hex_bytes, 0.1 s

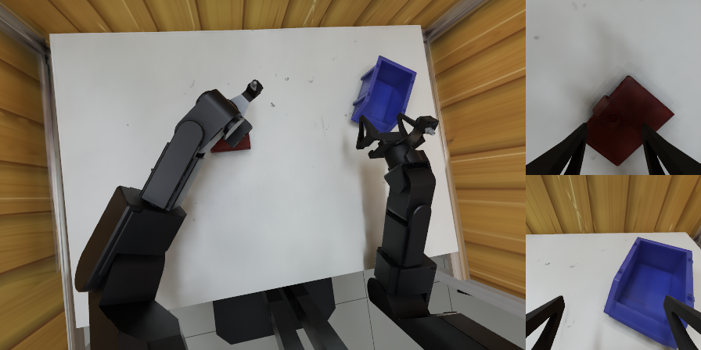R 362 483 171, -10 38 92, 99 0 10, 99. L -6 554 160, 11 98 16, 73 3 -68, 54. Camera 612, 14 99 6, 99 -14 0

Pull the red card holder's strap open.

80080080080080080001B8027E07E37B27AAA53762
